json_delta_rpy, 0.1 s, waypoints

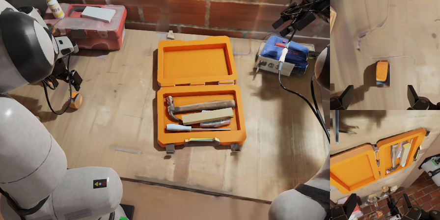R 651 -233 247, -38 72 -58, -90 -14 41, 79. L 440 520 109, -1 0 -100, -12 -99 0, 90. Camera -107 -6 915, 51 14 -85, 15 -99 -8

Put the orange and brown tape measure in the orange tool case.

{"right": {"position": {"x": 0.0, "y": 0.1, "z": 0.0}, "rotation": {"roll": 0.0, "pitch": 0.1, "yaw": -0.2}}, "left": {"position": {"x": -3.1, "y": -1.3, "z": -24.2}, "rotation": {"roll": -0.2, "pitch": -0.4, "yaw": -0.5}, "grip": 0.74}}
